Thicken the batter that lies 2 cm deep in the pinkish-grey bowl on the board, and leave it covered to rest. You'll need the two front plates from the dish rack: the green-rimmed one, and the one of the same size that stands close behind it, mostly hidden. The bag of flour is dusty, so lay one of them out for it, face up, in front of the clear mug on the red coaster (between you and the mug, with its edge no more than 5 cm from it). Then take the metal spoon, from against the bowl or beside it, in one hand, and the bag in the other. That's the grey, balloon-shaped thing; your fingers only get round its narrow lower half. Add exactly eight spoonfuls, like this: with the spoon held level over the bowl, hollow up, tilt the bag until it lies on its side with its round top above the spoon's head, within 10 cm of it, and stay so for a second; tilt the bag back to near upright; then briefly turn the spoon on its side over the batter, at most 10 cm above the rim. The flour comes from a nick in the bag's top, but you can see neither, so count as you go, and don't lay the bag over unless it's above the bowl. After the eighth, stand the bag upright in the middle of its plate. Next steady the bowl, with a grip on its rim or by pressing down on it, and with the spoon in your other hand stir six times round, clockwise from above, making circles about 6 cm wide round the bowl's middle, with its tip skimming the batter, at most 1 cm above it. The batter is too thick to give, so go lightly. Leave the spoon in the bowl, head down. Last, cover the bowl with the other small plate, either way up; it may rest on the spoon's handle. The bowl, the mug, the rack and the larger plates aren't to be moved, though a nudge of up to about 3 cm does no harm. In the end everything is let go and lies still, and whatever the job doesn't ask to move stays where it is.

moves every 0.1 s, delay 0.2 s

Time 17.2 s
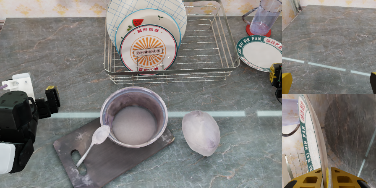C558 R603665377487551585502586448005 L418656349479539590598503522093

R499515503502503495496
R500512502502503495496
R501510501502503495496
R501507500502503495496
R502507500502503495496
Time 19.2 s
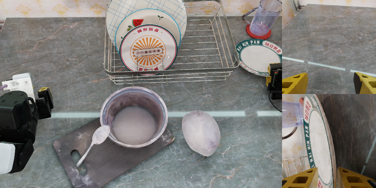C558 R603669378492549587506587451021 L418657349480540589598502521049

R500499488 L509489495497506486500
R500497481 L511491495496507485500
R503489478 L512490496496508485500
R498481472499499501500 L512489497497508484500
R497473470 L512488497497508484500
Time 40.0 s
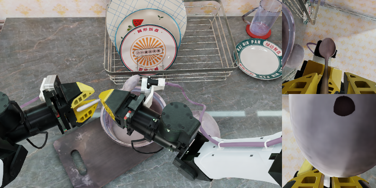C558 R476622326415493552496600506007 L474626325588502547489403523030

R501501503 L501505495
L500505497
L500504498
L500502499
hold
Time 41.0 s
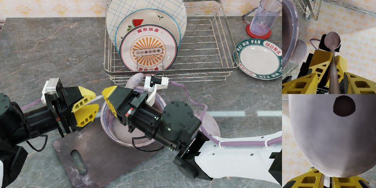C558 R478622328417493555496600506007 L474627323590503544491404525030

hold
hold
L500499501500500500470
L500498501500500499470
L500498501500500500489
L500498501500500500491
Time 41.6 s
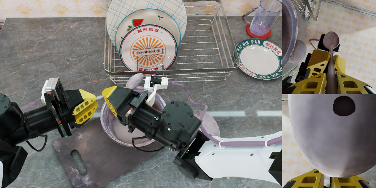C558 R478623328417494555496600505007 L474627323590503544491403524010

L500498501500500500491
L500499501500500500491
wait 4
R500500500501500500540
R500500500500500500540
R501500499500500500540 L500498500
R502503499500500500540 L501497501
R506504496500500499540 L501497500
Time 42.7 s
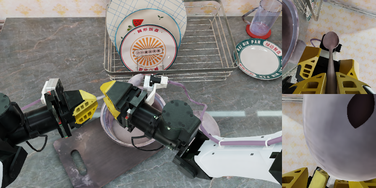C558 R477622328417493555496600506049 L474627323589503545491404526009

R511504493500500499522 L500496501
R521505486499501497506 L500496501
R531505479498502495500 L500496501
R540501476497504490500 L501497499504500501491
R542504475496506485500 L500498498507498504491
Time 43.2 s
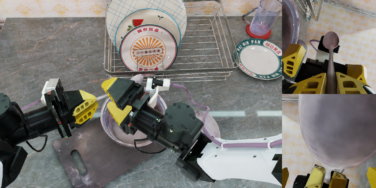C558 R480623326417495555497600505093 L474627323589503545491404526009

R532512484495506485500 L500498498507498503491
R532525485493507479500 L500501497511496507491
R535538484490508472500 L501507495514495511491
R542541479490508468500 L501510493516494514491
R545540477491508466500 L500514492517493516491
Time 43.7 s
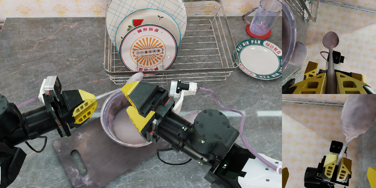C558 R492615319419501559504600505093 L474625322589502545495401515009

R543548476491507463500 L499520493516492518491
R542553477491507461500 L499523494515492519491
R542549478493506461500 L498524494515492520491
R542540480496506463500 L498524495515492521491
R541533482498505464500 L497524495514492522491
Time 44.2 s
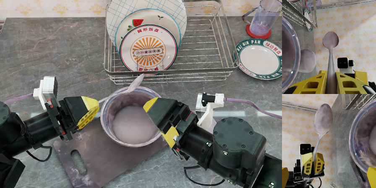C558 R506621311428528564534594497093 L475624319586505551512401489009

R542531483500504465500 L497524495514493522491
R542532484501504464500 L496524495514493523491
R542531484502503465500 L496524495514494523491
R541530485503502465500 L496524495514494524491
R542528487505502466500 L495524496514494524491
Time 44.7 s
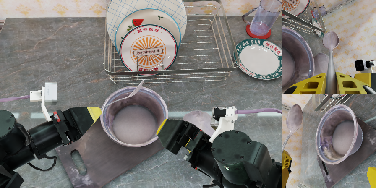C558 R517630304445552565565576495093 L476625316582511557535412468009

R541526489506501466500 L495523496514495524491
R541526490507501466500 L495522497514495524491
R541528491508500465500 L495521497514495524491
R541529491508500465500 L495519496514496525491
R542533492509499464500 L494517497515496525491
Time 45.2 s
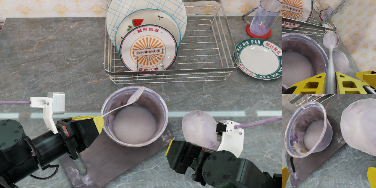C558 R526638299463563568586552499093 L476628313576519562556432452009

R542536493508499464500 L494516498514496523491
R538532495507500469500 L494512501511496518491
R535527497506500472500 L494510501509496516491
R532525497506500474500 L494508501508497514491
R531525497506500475500 L496506500508497512491
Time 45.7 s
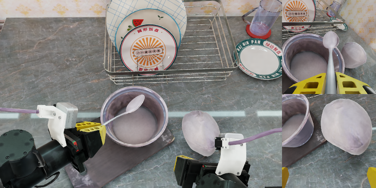C558 R533645296477565572596528506093 L476631311571527566570457442009

R530523497506499476500 L496504501507497510491
R529519498505500479500 L496503501506498509491
R526515499505500482500 L496503500508498512491
R524512500504501484500 L497503498511499516491
R523512500503501485500 L499503497514499520491
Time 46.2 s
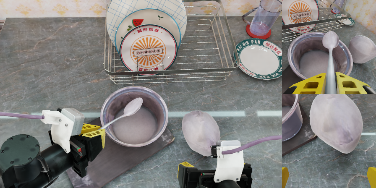C558 R536650295485565574599514508093 L476633310567531568575472439009

R522512499503501486500 L497502498515499522491
R522512499503501486500 L495500502512497516491
R522512499502501486500 L494498505508496510491
R519509500502501488500 L494496506504496504491
R514505500501501492500 L496496504502497502491
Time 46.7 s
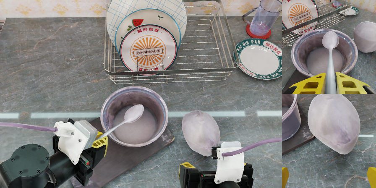C558 R537650295487564576599511508093 L477634307562535570575497434009

R508503500501500495500 L498495503502497501491
R504502500 L498495503502497500491
L499495503
L499497502
L500498501
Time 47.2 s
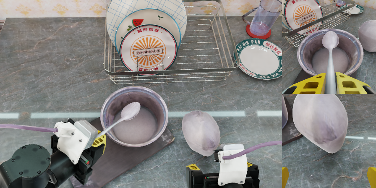C558 R542653295494564577600501507093 L475634308559535572577502436009

hold
hold
hold
hold
R498505503502501501500
